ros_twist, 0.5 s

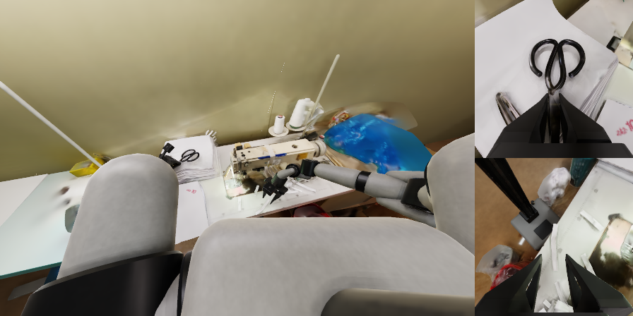R 349 -73 65, -40 40 -82, 70 71 0, 40. L 565 420 85, 57 -45 -69, -61 -79 1, 18. Base. Camera 63 61 669, 68 2 -74, 0 -100 -2

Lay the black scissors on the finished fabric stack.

right_twist: {linear: {x: -0.001, y: 0.000, z: 0.000}, angular: {x: 0.00, y: 0.00, z: 0.00}}
right_gripper: {position: 0.040}
left_twist: {linear: {x: 0.010, y: 0.001, z: -0.012}, angular: {x: 0.00, y: -0.01, z: 0.00}}
left_gripper: {position: 0.000}
cmd_vel: {linear: {x: 0.000, y: 0.000}, angular: {z: 0.000}}
